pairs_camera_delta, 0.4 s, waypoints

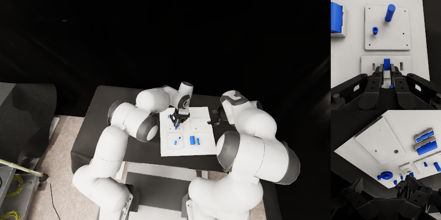R 299 48 1127, -51 18 84, -51 72 -47, 85. L 80 103 1228, -16 79 59, -98 -8 -17, 11. Camera 1156, 2 -53 -85

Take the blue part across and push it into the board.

R: position x=+0 y=+0 z=+0 rotation rx=+0.0 ry=+0.0 rz=+0.0 grip=+1 | L: position x=-5 y=+1 z=+4 rotation rx=+1.1 ry=-0.3 rz=+1.1 grip=-11
